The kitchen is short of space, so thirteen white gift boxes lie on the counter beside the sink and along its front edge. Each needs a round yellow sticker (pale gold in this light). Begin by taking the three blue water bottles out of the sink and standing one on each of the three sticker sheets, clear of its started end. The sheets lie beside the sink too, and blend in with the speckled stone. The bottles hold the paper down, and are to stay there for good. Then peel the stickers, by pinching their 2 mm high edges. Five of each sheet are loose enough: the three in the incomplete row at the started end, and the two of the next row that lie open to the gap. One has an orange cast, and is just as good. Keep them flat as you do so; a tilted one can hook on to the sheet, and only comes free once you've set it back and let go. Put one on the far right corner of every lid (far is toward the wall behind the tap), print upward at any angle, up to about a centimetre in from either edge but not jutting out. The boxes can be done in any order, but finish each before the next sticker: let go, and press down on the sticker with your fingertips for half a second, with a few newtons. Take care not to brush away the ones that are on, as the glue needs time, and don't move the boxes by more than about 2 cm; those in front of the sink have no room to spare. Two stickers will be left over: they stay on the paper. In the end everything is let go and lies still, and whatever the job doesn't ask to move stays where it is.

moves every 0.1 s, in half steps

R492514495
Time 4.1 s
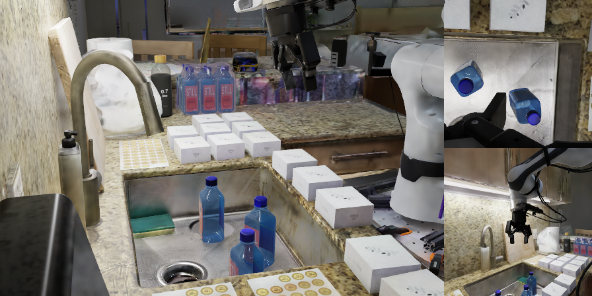C518 R538549474523597487526481405085e633463521

R485528487
R464564473502500502500
R446594458502502506500
R433620447507502511491
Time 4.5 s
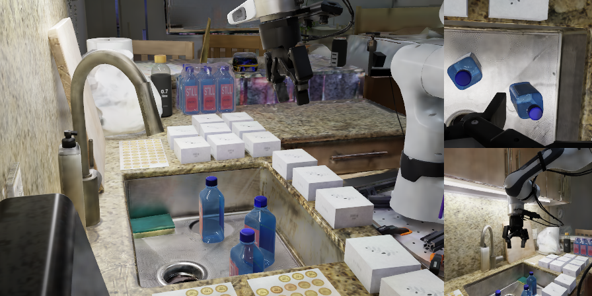C518 R533557471520597488526483405084e628463519

R427634440509504513491
R425640438514506519485
R421638440516508523493
R423638446518508523488
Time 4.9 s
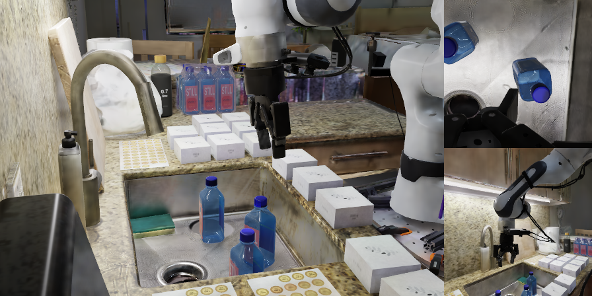C518 R522578462511599493525490404067e614463512

R426636450516508523494
R439626461514506519495
R451616470511504513500
R466588481507504509500
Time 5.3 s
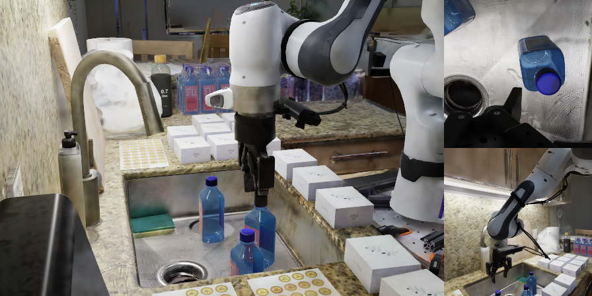C518 R515597456502600499523498403062e600466505

R475564488504502506500
R479532494
R484510495
R486496495
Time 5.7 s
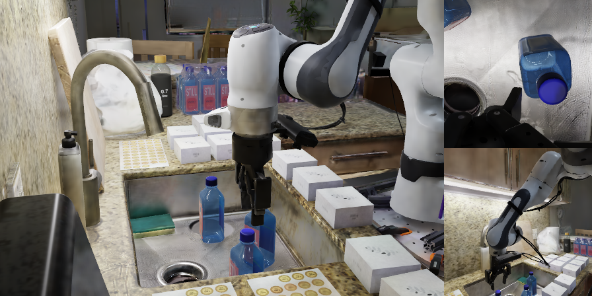C518 R514604456502600500523499403062e595468502

R486492497
R488494497
R492496499
R496500498
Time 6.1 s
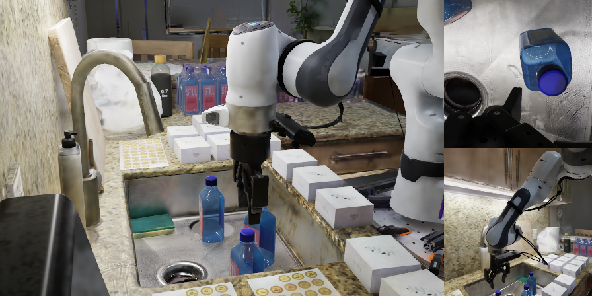C518 R512603455500600500523500403062e595468502

hold
hold
hold
hold
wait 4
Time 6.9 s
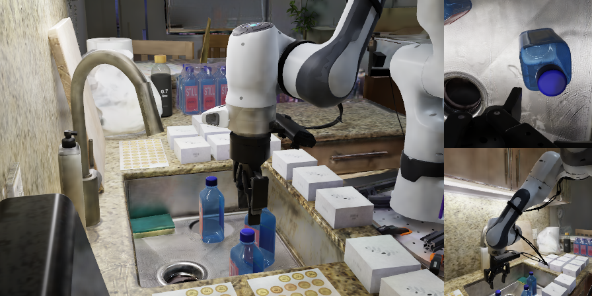C518 R512603455500600500523500403062e594468501

hold
R500514502
R498530502
R498546502500500500495
R498556502500502500495
R500550502500502500494
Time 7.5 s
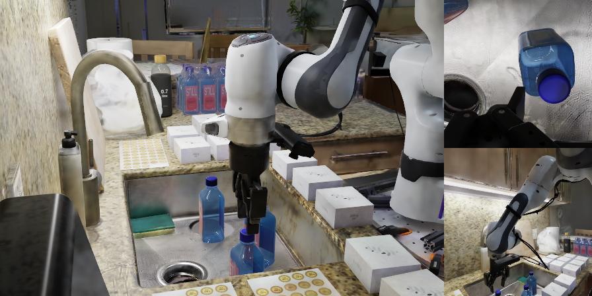C518 R512609455500600500523500403057e591469500

R500542502
R500528504
R498518504
R498510504
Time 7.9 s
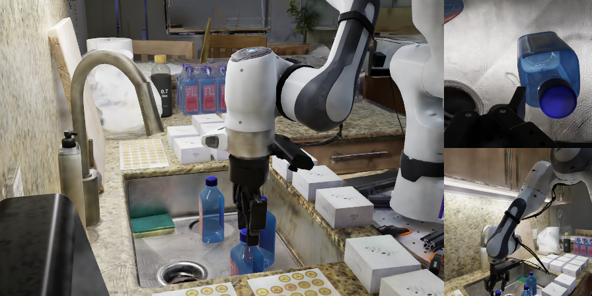C518 R512614455500600500522500403055e588471499

R498506504
R498504504
R498502504
R498500504
R498500504
R498500504
R499500506
R499500506
R500500504
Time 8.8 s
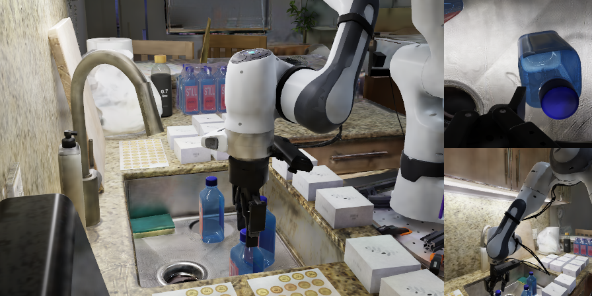C518 R511614455500600500522500402055e587471498

hold
hold
hold
hold
R502500502500498500460
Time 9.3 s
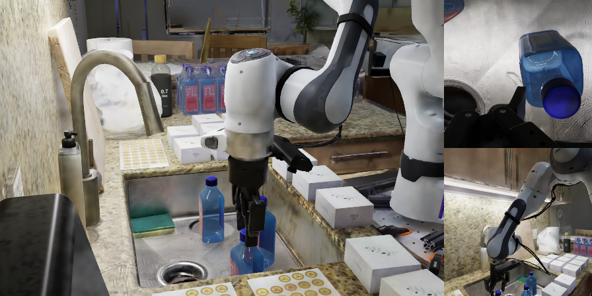C518 R511614455500600500522500402054e587471498

R502500502500498500460
R502498502500500500460
R502498500500500500467
R502498500500500500477
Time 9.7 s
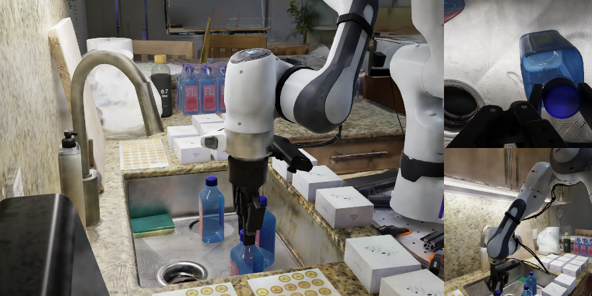C518 R511614455500600500522500402029e587471499

R502498500500500500481
R502482500500500500481
R502466500500500500481
R502426500
R502384500
R502340500
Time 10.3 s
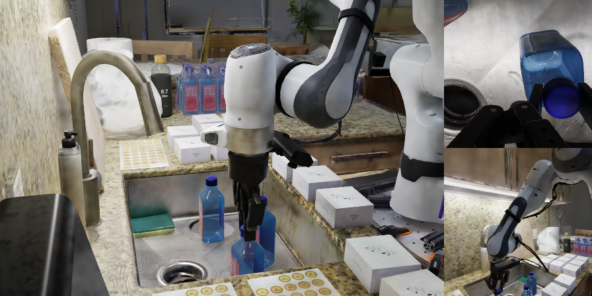C518 R511610456500600501522501402029e590470500

R500308498
R502296496
R505298494
R509320491494498499490
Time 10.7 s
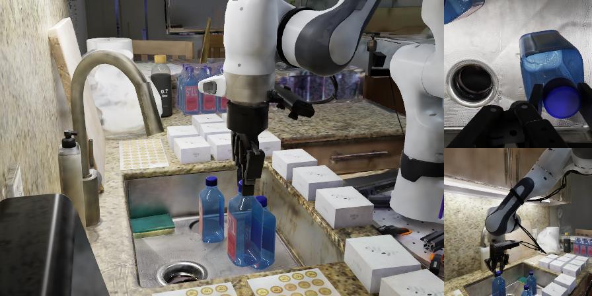C518 R510587456499600503521503402029e603465505

R509342489494498497490
R509378489494498497490
R507404487494498497490
R507434487494498497490
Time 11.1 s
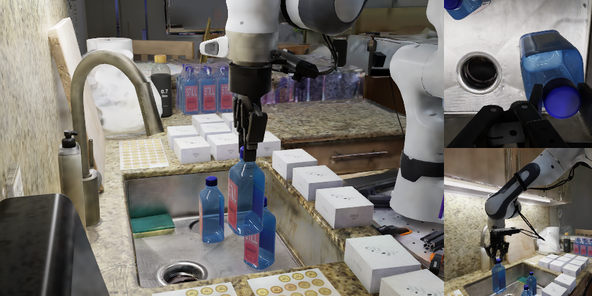C518 R511572457498600503521503402029e610463509

R505452488494498497490
R505460486494498495490
R505462486494498495490
R505462486494498497490
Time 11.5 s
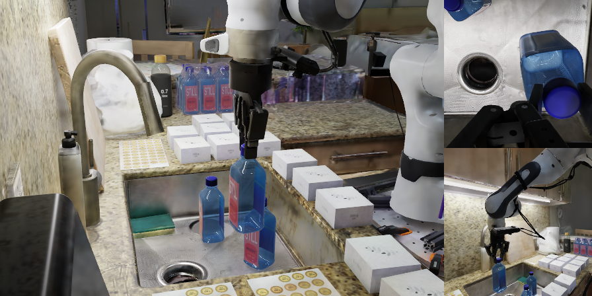C518 R511572457499600502521503402029e610463509

R503462486494496497490
R501464488496498498490
R501472492
R502484496
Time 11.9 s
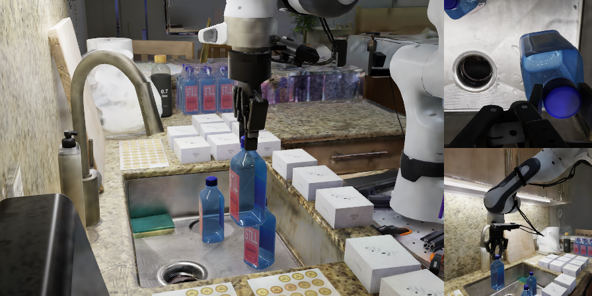C518 R511567455500600500522501402029e611463509

R504496498
R504504500
R502508500
R502508500
R500508500
R500508500
R500506500
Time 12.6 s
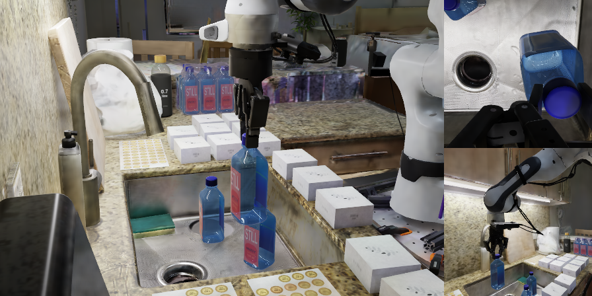C518 R512566455500600500522500403029e612463510

R500506500
R498504498
R496502498
R496502498
R496502498
R502500478
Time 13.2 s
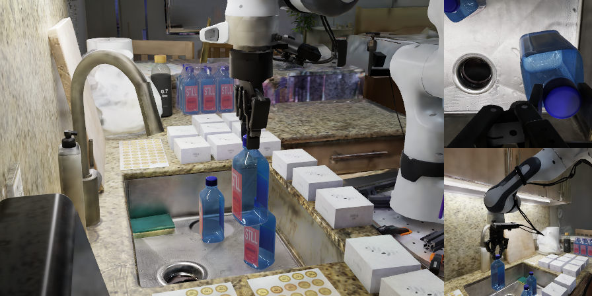C518 R512567455501600501522500403029e612463509

R509500459
R523500416
R532498381
R540498354
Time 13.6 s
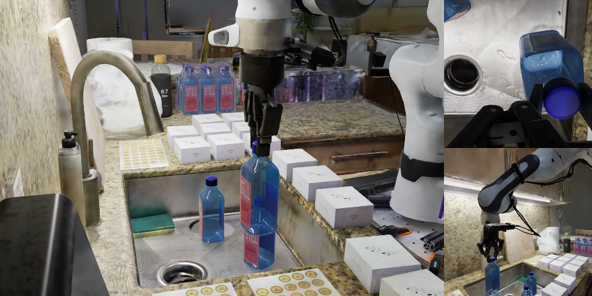C518 R517567444500600501523501403029e611463507

R539496342
R537496340
R533498343
R529498347
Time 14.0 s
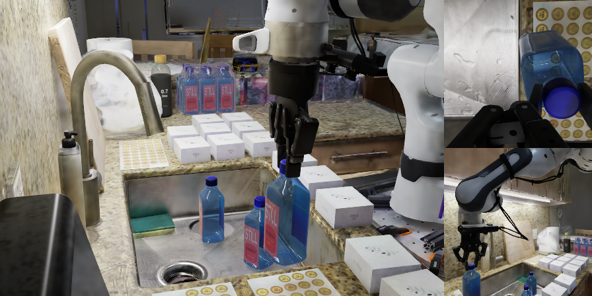C518 R526567420499600499523499403029e607465501

R530498349
R528498349
R528498351
R524498359506502500490
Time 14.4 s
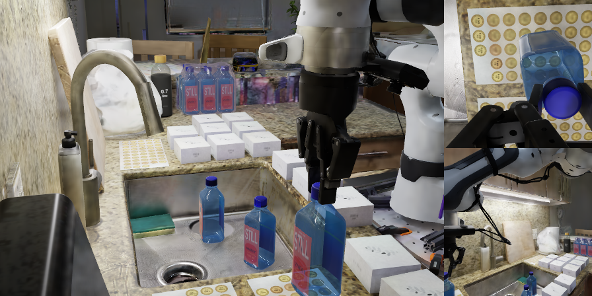C518 R534567397500600497523498403029e601468493

R519500370506502500490
R510500401506502500490
R500500428506504500490
R489498461506504501490
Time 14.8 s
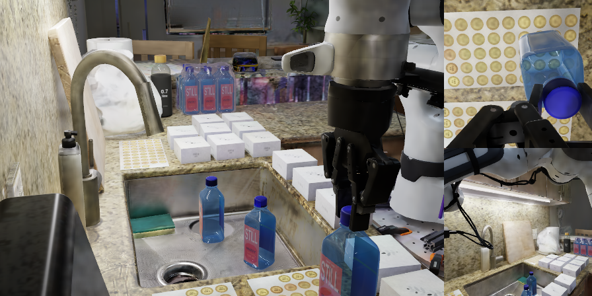C518 R539568381501600497523497403029e596473485

R483496483506502501490
R484496497508502501490
R486494503508502501490
R488496505506502501490
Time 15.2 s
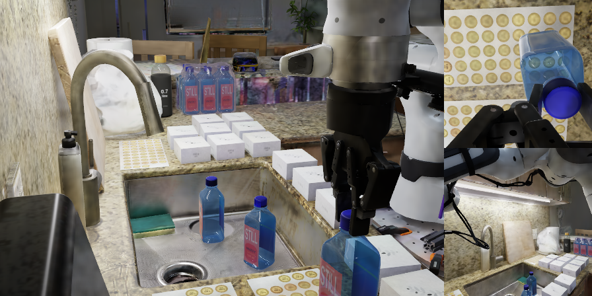C518 R538567379501600498523497403029e594474483

R488496505506502503490
R490498503
R494498502
hold
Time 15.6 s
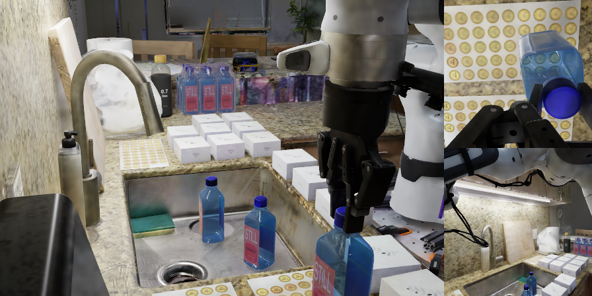C518 R536567380500600500522500403029e593474483

hold
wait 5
R500514502
R502526504
R502536504
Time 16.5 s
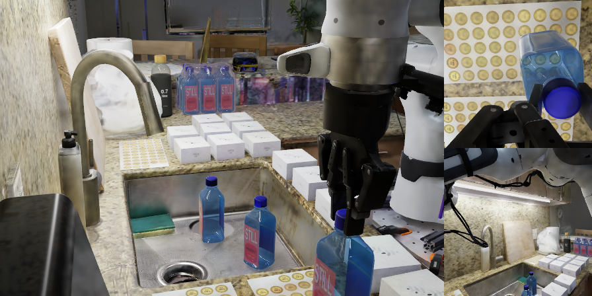C518 R536568380500600501522501403029e593475482

R502542504
R502540502
R500536502
R500528502
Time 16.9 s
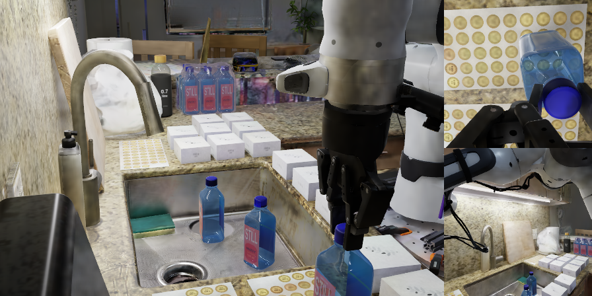C518 R537573380501600502522502403029e592476481

R500522502
R500518502
R500516502
R500514502
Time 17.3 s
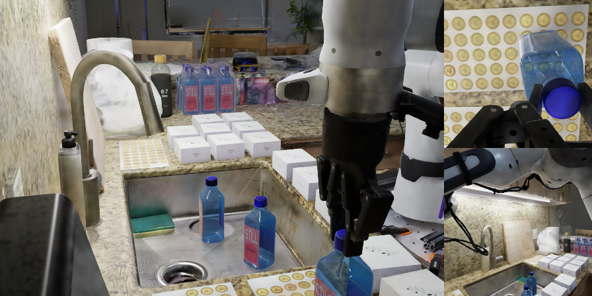C518 R537575380501600502523502403029e592476481

R500514502
R500512502
R500510502
R500508502
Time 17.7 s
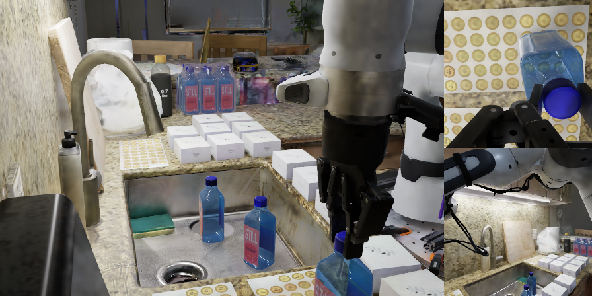C518 R537576380501600502523501403029e591476481

R498508502
R500506504
R500506506
R500506506
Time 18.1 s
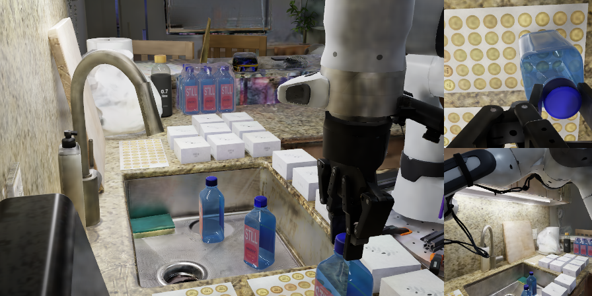C518 R537576380500600500523500403029e592476481

R500504504
R498504504
R498504504
R498504502
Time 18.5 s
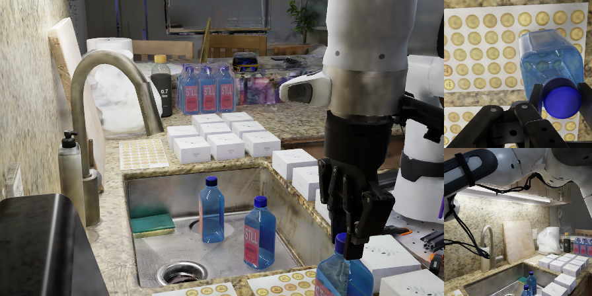C518 R537576380499600500523500403029e593475482

R498504502
R498504502
R498504502
R500504502
R500504502
R500504502
R500504502502500498540
R500502502502500498540
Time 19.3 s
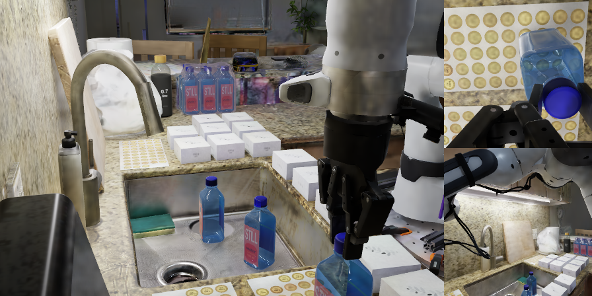C518 R537576380499600500522500402033e593475482

R500502502502500498540
R504500500500500498534
R510498495500498498524
R512498495500498498515
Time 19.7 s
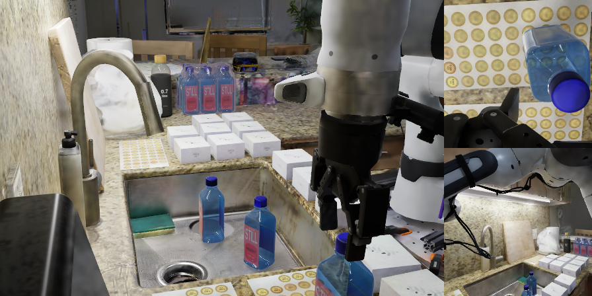C518 R536576381499600500521500402069e592475482

R512482495500498498506
R512468495
R508454503
R505442514
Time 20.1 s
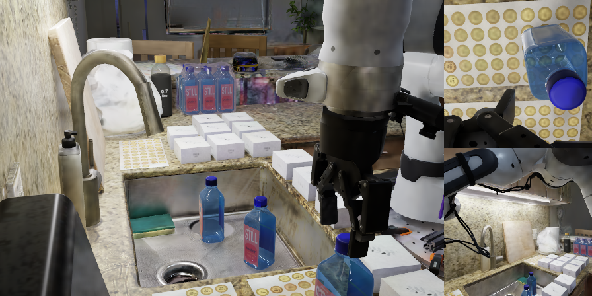C518 R536574381498600500522500402072e593475483

R495446557
R486454597
R476470641
R474482671
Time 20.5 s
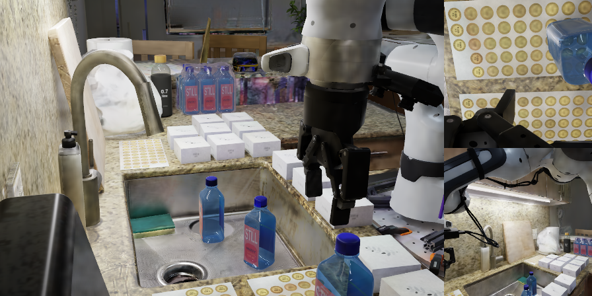C518 R531569393499600501522501402072e597471488

R477492681
R479500678
R478512670
R476520667
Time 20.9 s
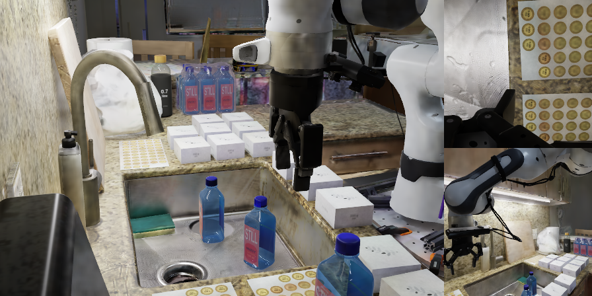C518 R524570419500600502521502402072e604466499

R471528661494498502500
R469530659494498504500
R467530655493496507500
R467530653493496509500
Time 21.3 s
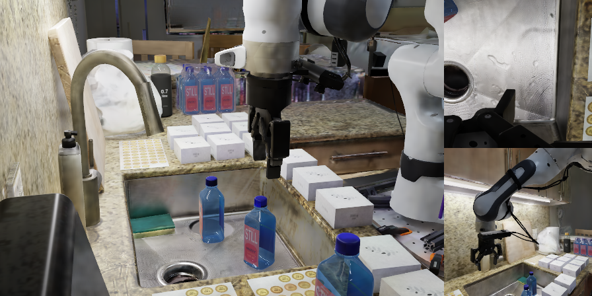C518 R517576444499600502521502402072e608464506

R464528651493496511495
R462526652493496511495
R460526652495496512494
R458526652495496512500
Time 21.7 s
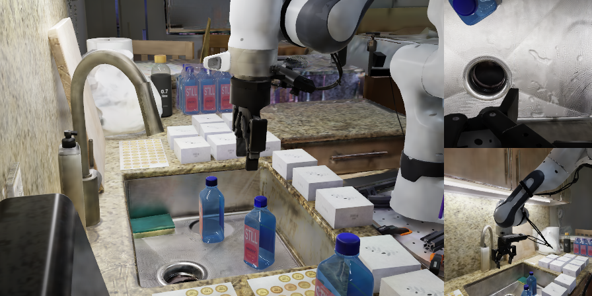C518 R510582468496600499521500402066e611463511

R456526652495496512500
R456528652497496512500
R454528652497496512500
R450528651499496512500
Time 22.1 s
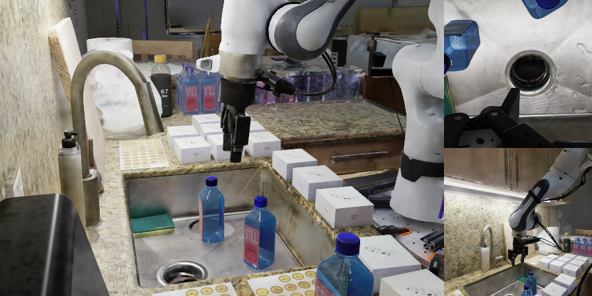C518 R504587493491600498521499402065e610463514

R448532647499494510500
R444536645499496508500
R446544627499496506500
R447548611
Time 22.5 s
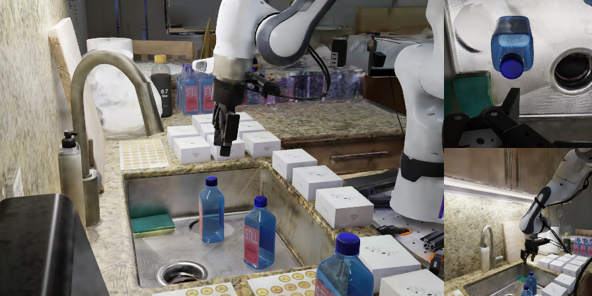C518 R499592515488599497521500402065e605464517

R454548570
R459546538
R467532513
R472518500
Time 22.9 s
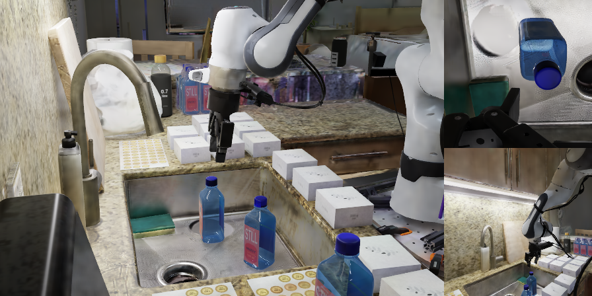C518 R496599523488599497522500402065e598465516

R474504498
R476496496
R478494496
R482496498
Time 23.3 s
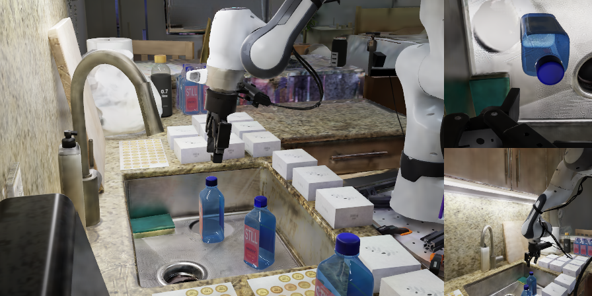C518 R494598522487599497523500403065e597466516

R488500497
R494504500
R498504502
hold
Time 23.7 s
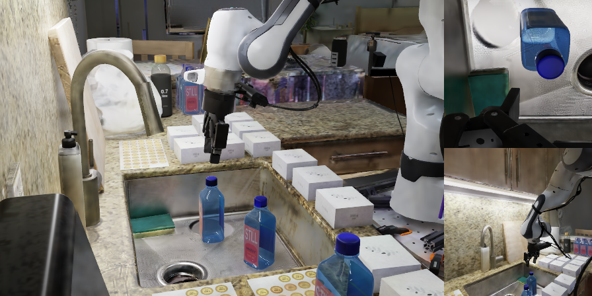C518 R493599522487599497523500403065e596466516

hold
hold
hold
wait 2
R502516498500500500495
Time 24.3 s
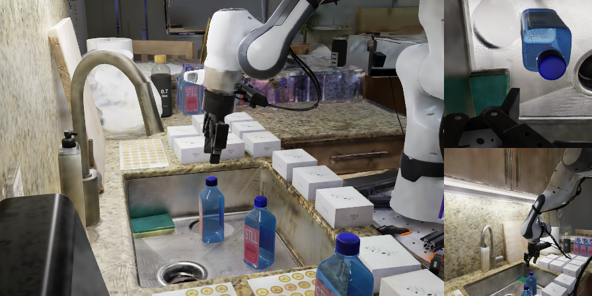C518 R493599522487599497523500403065e595466516

R502536498500500500495
R504560498500500500493
R506578500
R508576501
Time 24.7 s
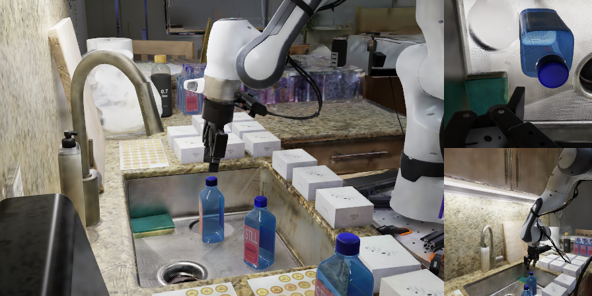C518 R492605522486599496523499403057e591468515

R508564501
R506546501
R504530502
R504516502
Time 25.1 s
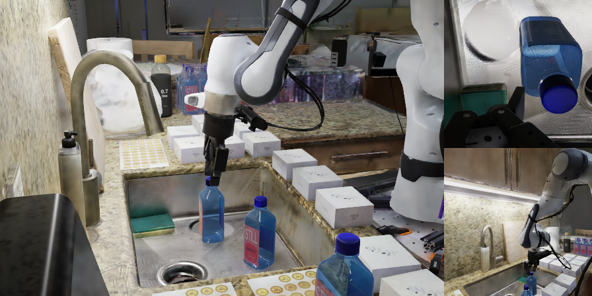C518 R493613522487599497523500403057e585470513

R502510502
R502506500
R502504500
R504504500
R504504500
R504504502
R504504502
